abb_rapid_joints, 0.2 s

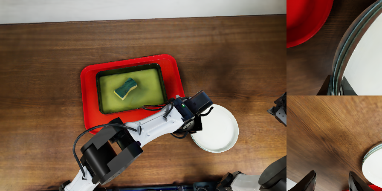R joints -44 89 68 -58 -17 92, 258 -432 148, 34 9 -94, -70 69 -18, 37. L joints -58 123 87 -38 11 -60, 224 -162 45, -1 -33 -94, 3 -94 33, 10. Camera 27 26 909, 36 -2 -93, -5 -100 0
T_ROB_R: MoveAbsJ [-44.4,89.0,67.7,-58.4,-17.4,91.9], vmax, fine, tool0;
T_ROB_R: g_MoveTo 36.7;
T_ROB_L: MoveAbsJ [-57.9,122.8,87.4,-37.7,10.5,-59.8], vmax, fine, tool0;
T_ROB_L: g_MoveTo 9.9;

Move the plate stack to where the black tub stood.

T_ROB_R: g_MoveTo 37.1;
T_ROB_L: MoveAbsJ [-55.7,110.8,82.6,-42.3,10.9,-60.3], vmax, fine, tool0;
T_ROB_L: g_MoveTo 0.0;
